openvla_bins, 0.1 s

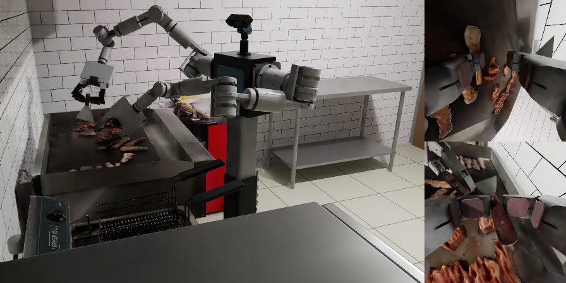R -656 -184 2064, -15 84 -52, -98 -20 -5, 0. L -546 -25 1980, -70 46 54, -56 -83 -2, 70. Base. Camera 1069, 0 -94 -34

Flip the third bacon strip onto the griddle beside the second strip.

128 128 128 128 128 128 0 125 128 127 128 126 128 177 128 128 128
